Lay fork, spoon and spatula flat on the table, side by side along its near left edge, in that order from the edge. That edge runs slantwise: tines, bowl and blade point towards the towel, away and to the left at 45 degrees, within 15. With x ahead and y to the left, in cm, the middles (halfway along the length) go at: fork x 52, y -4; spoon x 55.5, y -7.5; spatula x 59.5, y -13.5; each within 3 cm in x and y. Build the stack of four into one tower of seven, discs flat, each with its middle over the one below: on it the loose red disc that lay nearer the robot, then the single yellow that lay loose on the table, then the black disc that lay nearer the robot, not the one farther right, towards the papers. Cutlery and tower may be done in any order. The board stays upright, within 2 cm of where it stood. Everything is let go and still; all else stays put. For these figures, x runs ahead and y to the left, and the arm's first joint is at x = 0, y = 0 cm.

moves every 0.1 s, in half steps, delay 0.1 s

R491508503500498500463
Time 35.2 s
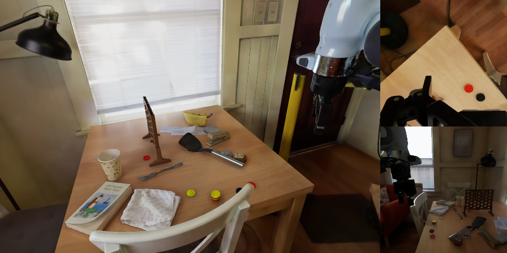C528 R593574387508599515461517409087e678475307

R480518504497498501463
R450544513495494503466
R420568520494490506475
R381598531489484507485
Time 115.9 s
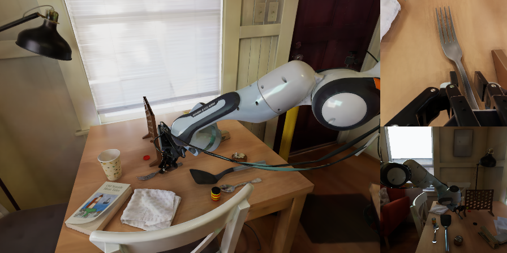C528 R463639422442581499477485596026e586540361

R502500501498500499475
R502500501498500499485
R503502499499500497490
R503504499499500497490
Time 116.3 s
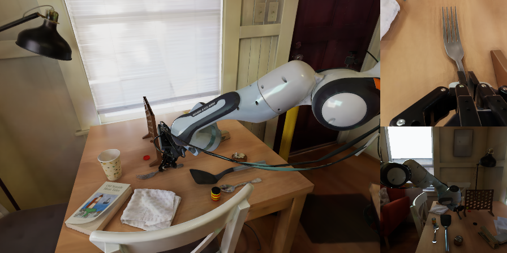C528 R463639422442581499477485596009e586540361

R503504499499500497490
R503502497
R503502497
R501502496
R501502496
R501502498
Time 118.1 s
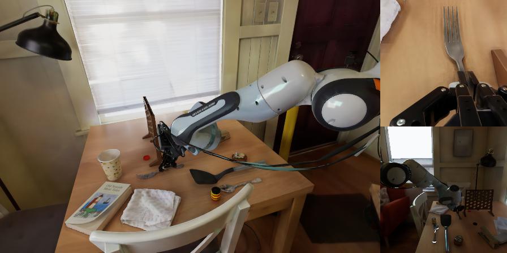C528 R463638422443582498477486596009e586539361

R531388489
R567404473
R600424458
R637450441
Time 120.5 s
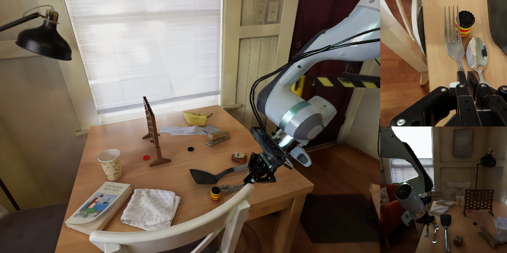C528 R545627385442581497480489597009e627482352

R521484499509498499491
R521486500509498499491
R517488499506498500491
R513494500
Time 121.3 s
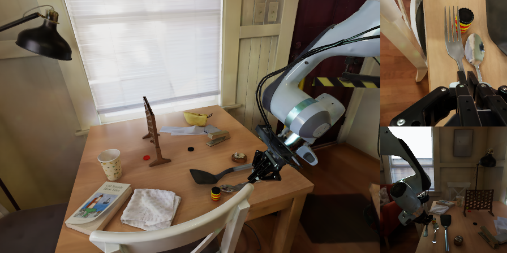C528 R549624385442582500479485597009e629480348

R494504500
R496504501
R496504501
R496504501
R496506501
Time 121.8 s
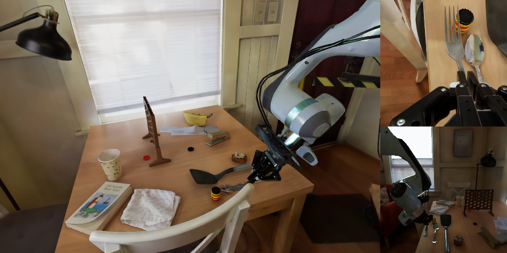C528 R548624385442581500479485597009e629480349

R496506501
R500514500
R502520501
R502538501
R499552504
R498560508
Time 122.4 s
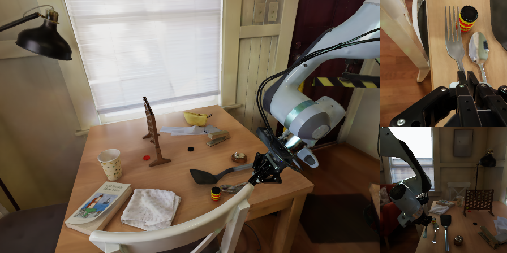C528 R549628384441581500479485597009e628482351

R496564507
R492558506
R492550504
R491536503
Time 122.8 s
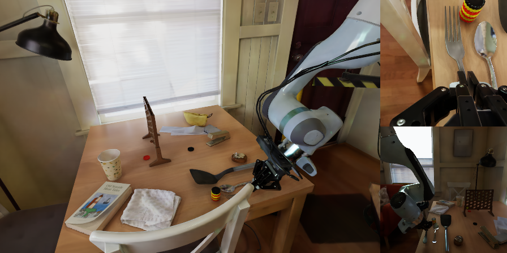C528 R550636384441581500479485597009e625486357

R492524504
R492514504
R495506503
R495504503
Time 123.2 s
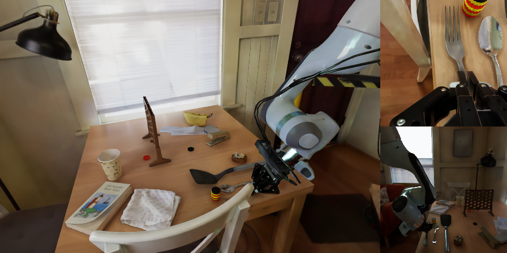C528 R549638384441581499479486597009e623488359

R497502501
R497504501
hold
hold
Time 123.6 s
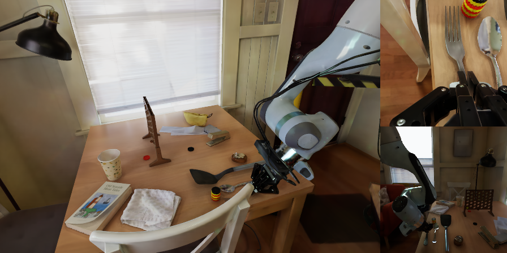C528 R549639385441581500479485597009e623488359

hold
hold
hold
hold
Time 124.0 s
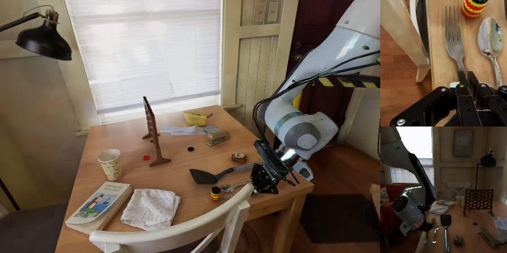C528 R548639385441581500479485597009e622488358

R504502501499500497516
R504502501499500497516
R504500501499500497515
R502500501501500498506
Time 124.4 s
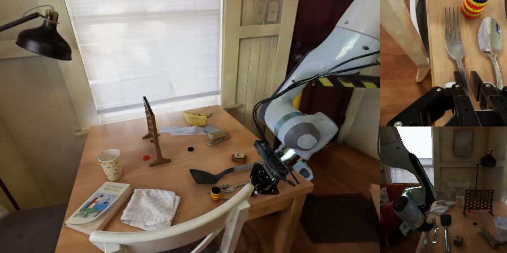C528 R548639385442581500479485597021e622488359

R502490501
R500482500
R501456498
R499432497
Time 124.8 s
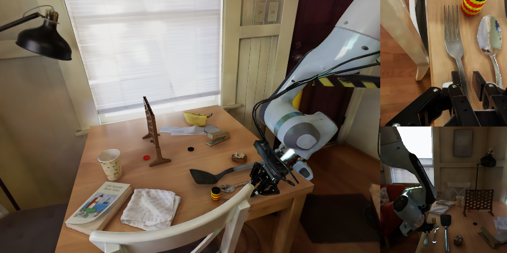C528 R549639385442582500479485597024e622488358

R501396496499502502540
R508368494499502502540
R530354480499502502540
R550354468502502501540
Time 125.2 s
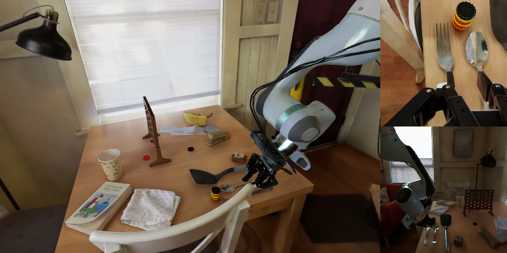C528 R546628387442581499479486597040e626483353

R572374452500502500540
R584396441500500500533
R580430442497500501525
R569456449497500501516
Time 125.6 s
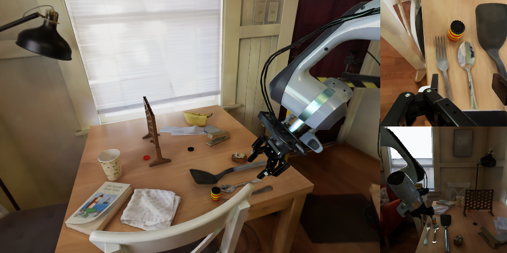C528 R551612384442582501480484597076e636474335

R551476460496498501507
R533488469
R521492475
R516494478
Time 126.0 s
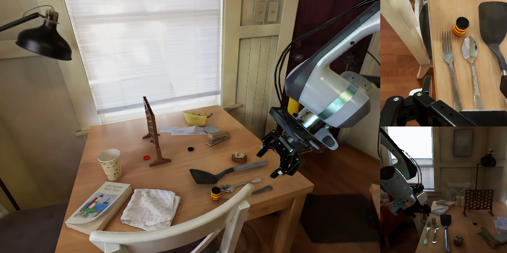C528 R556608381442582502480483596087e641472325

R515494480
R514494482
R513494485
R511494491
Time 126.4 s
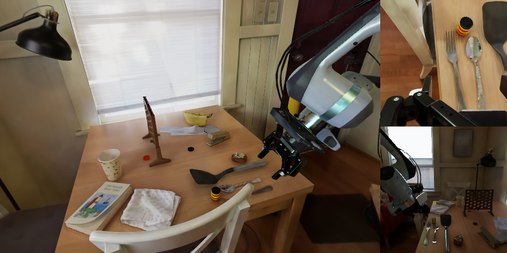C528 R557608380442582500479485597087e641471324

R506494496
hold
hold
R497502501
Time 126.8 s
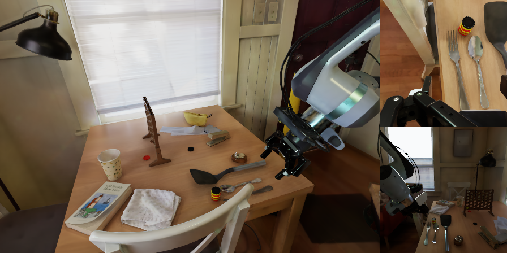C528 R558607379442581500479485597087e643471321

R496504501
R496504501
R496504501
R497504501
R497504501
R497504501
R497504501
R497504501
R497502503
R497502503
R496500505
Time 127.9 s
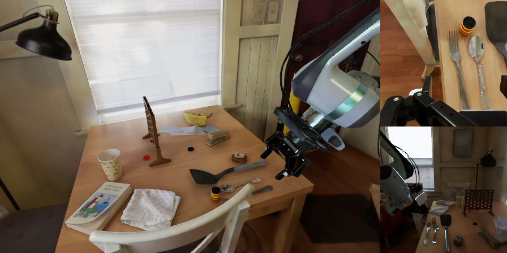C528 R558607378442581499479486597087e643471321

R496500505
R497498503
hold
hold
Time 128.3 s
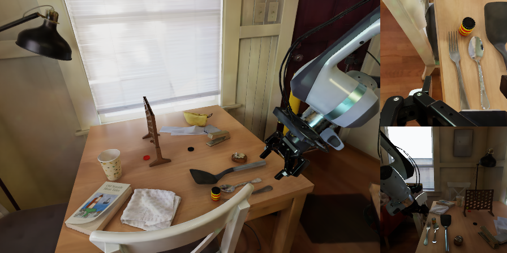C528 R558607379442581499479486597087e642471322

hold
hold
hold
hold
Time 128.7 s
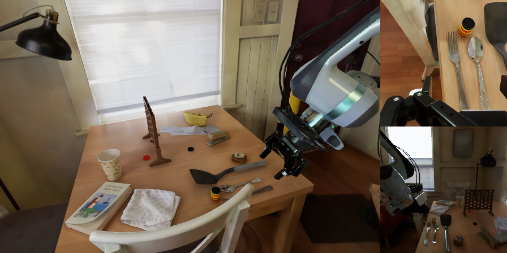C528 R558607379442581499479486597087e642471322

done
